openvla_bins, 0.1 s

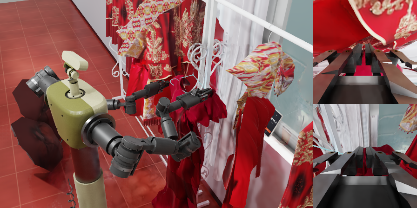R 297 -73 1935, 81 -34 48, 59 50 -63, 6. L 68 -133 2228, 66 -30 69, 27 -76 -59, 6. Base. Camera 2298, 0 -83 -56

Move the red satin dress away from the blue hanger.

127 129 128 128 128 128 0 127 128 128 127 128 127 0 128 128 128
